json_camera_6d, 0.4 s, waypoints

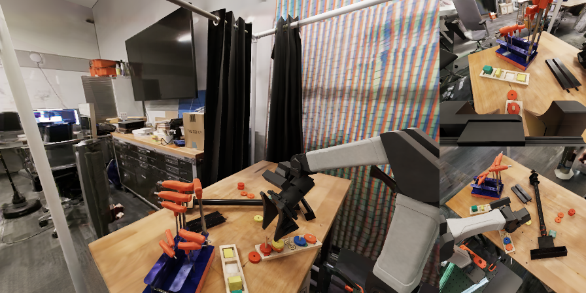R 159 263 549, -73 67 -14, -34 -18 92, 56. Camera 470, -2 -97 -24
{"arm": {"position": [0.159, 0.263, 0.549], "rotation": [-0.590, -0.723, -0.359, -0.343, -0.178, 0.922], "gripper": 0.056}}

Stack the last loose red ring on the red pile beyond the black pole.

{"arm": {"position": [0.117, 0.318, 0.544], "rotation": [-0.563, -0.711, -0.421, -0.391, -0.220, 0.894], "gripper": 0.056}}
